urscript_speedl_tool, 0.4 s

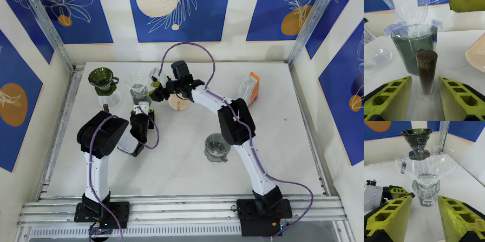R -143 840 662, -89 42 20, 24 3 97, 48. L -183 931 607, -4 34 94, 100 6 3, 47. Camera 967, -1 86 51, 100 1 0

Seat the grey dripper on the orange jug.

speedl(in_tool([0.018, -0.011, -0.077, 0.03, -0.03, 0.00]), a=5) # right
rq_move(122) # right
speedl(in_tool([0.005, -0.004, -0.058, 0.00, 0.00, 0.01]), a=5) # left
rq_move(123) # left
